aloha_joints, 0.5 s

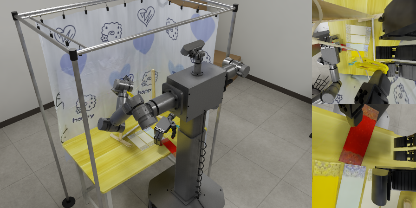R joints -89 110 -127 65 61 -57 85, 227 16 81, -18 -13 -98, -35 -92 18, 85, tips -59 -46 148, -84 -142 146, -60 -162 144, -6 -90 62. L joints -128 -76 -62 113 -8 -80 122, 501 132 404, -34 -68 -65, 75 22 -63, 0, tips -58 103 101, -54 108 107, -26 118 110, -11 105 32. Camera -910 1076 1458, 63 -53 -56, -65 -76 0
[-2.230, -1.332, -1.085, 1.977, -0.142, -1.399, 2.137, 0.00, -0.058, 0.103, 0.101, -0.054, 0.108, 0.107, -0.026, 0.118, 0.110, -0.011, 0.105, 0.032, -1.545, 1.919, -2.212, 1.129, 1.066, -0.995, 1.489, 0.69, -0.059, -0.046, 0.148, -0.084, -0.142, 0.146, -0.060, -0.162, 0.144, -0.006, -0.090, 0.062]

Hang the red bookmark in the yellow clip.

[-2.230, -1.332, -1.085, 1.977, -0.142, -1.399, 2.137, 0.00, -0.058, 0.103, 0.101, -0.054, 0.108, 0.108, -0.026, 0.118, 0.110, -0.011, 0.105, 0.032, -1.637, 1.876, -2.137, 1.142, 1.236, -1.083, 1.106, 0.70, -0.059, -0.046, 0.147, -0.084, -0.142, 0.146, -0.060, -0.162, 0.144, -0.006, -0.089, 0.061]
